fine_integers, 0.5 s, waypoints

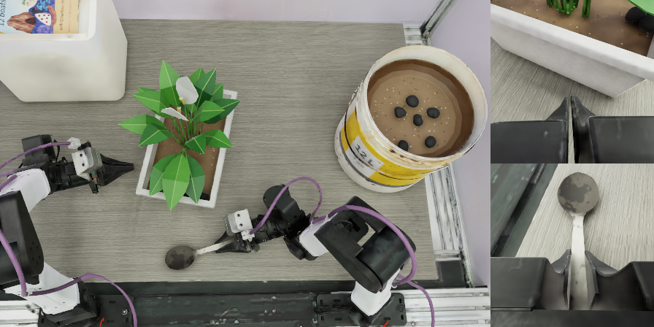R 141 14 20, -27 93 -25, 96 27 -5, 15. L 316 225 73, 30 -94 -15, -95 -30 -2, 0. Camera 3 0 1054, 31 -4 -95, -1 -100 4
14132,1427,1952,-11909,-14993,-8557,1481,31645,22523,7339,15560,-11607,13551,0

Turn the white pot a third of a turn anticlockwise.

14042,1230,1577,-12198,-15052,-8470,0,30923,22042,7667,15372,-10991,13315,0
